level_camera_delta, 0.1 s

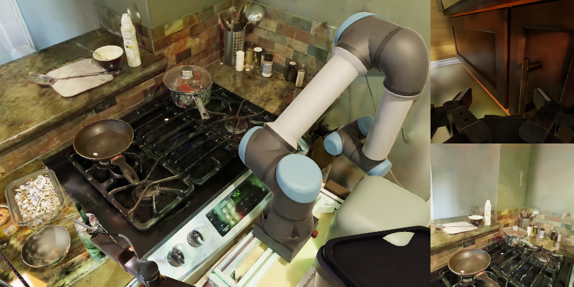R 473 980 1017, -25 81 52, -60 -56 57, 85. Camera 1052, 0 69 72, 100 0 0

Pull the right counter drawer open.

R491516508501500501501
